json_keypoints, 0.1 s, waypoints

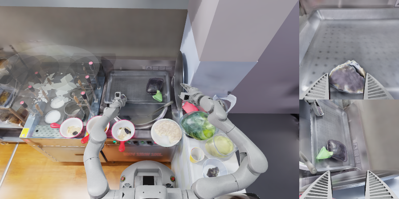R 685 -220 432, 76 33 -57, 63 -14 76, 70. L 858 248 83, 76 -2 -65, -2 -100 0, 70. Camera -94 25 1429, 57 -2 -82, -1 -100 2
{"right": {"points": [594.3, -258.7, 500.0, 656.5, -213.5, 397.4, 713.4, -225.9, 465.9]}, "left": {"points": [767.0, 249.7, 161.7, 857.0, 202.6, 83.4, 859.0, 292.9, 83.4]}}

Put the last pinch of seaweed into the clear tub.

{"right": {"points": [594.0, -257.0, 499.9, 655.8, -212.2, 396.7, 713.6, -225.2, 466.0]}, "left": {"points": [766.9, 249.6, 162.0, 856.5, 203.9, 83.3, 858.4, 291.2, 83.3]}}
